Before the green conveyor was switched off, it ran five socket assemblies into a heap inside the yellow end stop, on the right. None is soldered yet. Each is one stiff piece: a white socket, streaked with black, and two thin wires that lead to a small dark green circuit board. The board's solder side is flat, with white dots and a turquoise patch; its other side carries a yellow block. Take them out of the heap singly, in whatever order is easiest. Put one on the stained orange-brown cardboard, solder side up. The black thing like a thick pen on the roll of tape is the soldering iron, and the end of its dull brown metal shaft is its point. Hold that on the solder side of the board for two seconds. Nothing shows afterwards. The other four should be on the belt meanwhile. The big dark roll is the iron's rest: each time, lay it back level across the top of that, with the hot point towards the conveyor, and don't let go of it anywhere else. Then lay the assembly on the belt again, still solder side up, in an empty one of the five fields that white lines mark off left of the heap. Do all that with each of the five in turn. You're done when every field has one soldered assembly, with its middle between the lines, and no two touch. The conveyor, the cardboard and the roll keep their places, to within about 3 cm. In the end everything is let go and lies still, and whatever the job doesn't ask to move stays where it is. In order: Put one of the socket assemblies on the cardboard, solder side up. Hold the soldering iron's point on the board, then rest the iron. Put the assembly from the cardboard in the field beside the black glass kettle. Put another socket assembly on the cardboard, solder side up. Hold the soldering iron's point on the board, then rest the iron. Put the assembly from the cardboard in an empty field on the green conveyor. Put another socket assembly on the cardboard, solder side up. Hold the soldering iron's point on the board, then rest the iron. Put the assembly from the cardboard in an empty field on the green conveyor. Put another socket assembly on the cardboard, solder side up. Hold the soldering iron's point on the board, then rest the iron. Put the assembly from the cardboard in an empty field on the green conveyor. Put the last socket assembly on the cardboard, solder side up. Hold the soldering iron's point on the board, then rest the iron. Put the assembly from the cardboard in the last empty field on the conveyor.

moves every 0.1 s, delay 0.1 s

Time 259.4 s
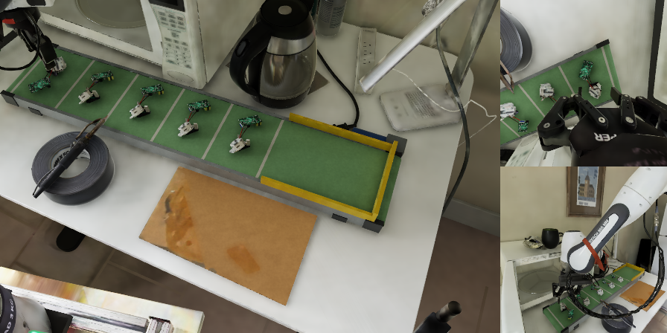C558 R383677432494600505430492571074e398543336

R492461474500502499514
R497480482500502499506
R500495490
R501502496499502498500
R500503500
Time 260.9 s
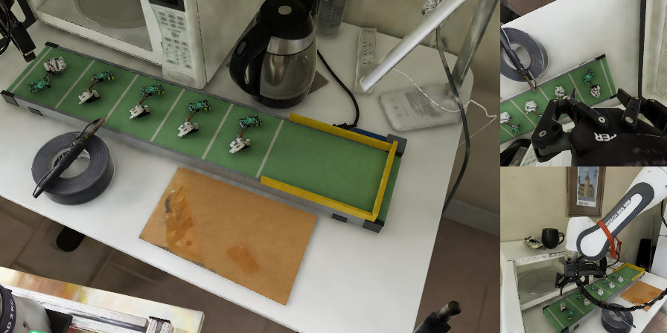C558 R382667425496600506431493572089e398536324

hold
hold
hold
hold
hold
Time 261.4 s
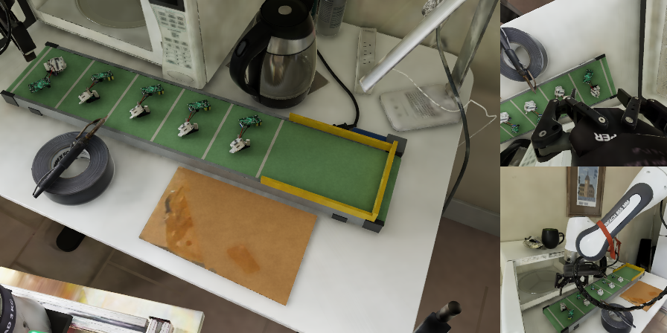C558 R381667425496600505431493572089e398536325

hold
hold
hold
hold
hold
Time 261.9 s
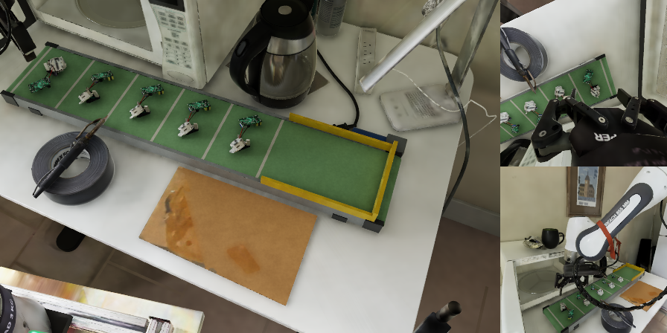C558 R381667425496600505431493572089e398536325

hold
hold
hold
hold
hold
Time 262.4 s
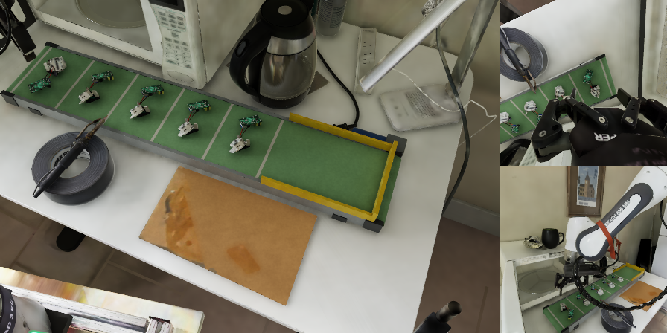C558 R381667425496600505431493572089e398536325

done
